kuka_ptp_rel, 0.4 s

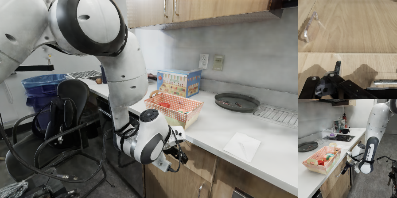R joints 0 48 -4 -123 -8 202 6, 639 -22 58, 50 -1 -87, 0 100 -1, 88. Camera 163 -341 587, 64 68 -36, 72 -69 -2

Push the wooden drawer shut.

PTP_REL {A1 -0.16, A2 0.59, A3 0.21, A4 1.62, A5 -0.04, A6 -1.04, A7 0.00}
